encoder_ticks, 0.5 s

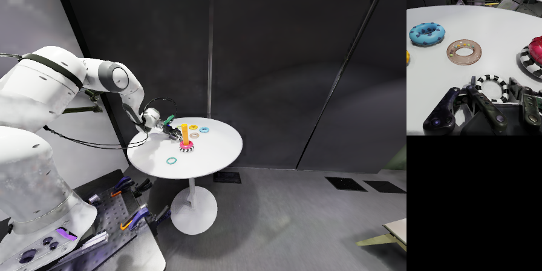R joints 30 51 7 -94 -78 115 -39, 644 225 15, 54 -66 -52, -77 -64 1, 59. Camera 192 -485 498, 61 63 -49, 72 -70 -1
2385,2626,2129,980,1164,3353,1600,59

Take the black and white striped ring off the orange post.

2399,2645,2122,1007,1158,3340,1606,47
